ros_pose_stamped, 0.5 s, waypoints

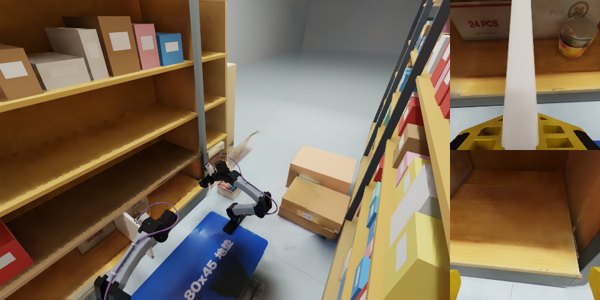R 246 -386 163, 90 13 -42, 14 -99 0, 93. L 187 122 204, 84 -1 -55, -1 -100 0, 11. Camera -503 427 1073, 49 -69 -53, -82 -58 0
right_pose: {position: {x: 0.2465, y: -0.3862, z: 0.1627}, orientation: {x: -0.840, y: -0.061, z: -0.538, w: 0.040}}
right_gripper: {position: 0.0926}
left_pose: {position: {x: 0.1866, y: 0.1217, z: 0.2041}, orientation: {x: 0.879, y: -0.005, z: 0.476, w: 0.002}}
left_gripper: {position: 0.0108}

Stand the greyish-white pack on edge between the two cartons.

right_pose: {position: {x: 0.2464, y: -0.3861, z: 0.1624}, orientation: {x: -0.839, y: -0.059, z: -0.540, w: 0.042}}
left_pose: {position: {x: 0.2066, y: 0.1039, z: 0.2001}, orientation: {x: 0.884, y: -0.013, z: 0.468, w: 0.008}}
left_gripper: {position: 0.0000}
